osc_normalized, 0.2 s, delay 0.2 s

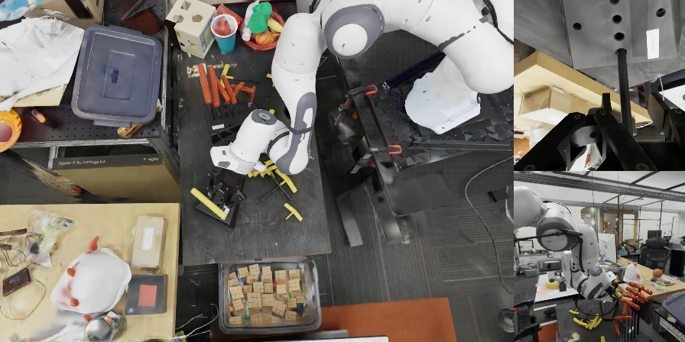R 703 92 114, 57 41 -71, -58 81 1, 40. Camera 646 347 1272, -8 -27 -96, -96 28 0

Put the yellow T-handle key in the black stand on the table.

[0.013, 0.006, -0.034, 0.000, 0.000, 0.000, 0.10]
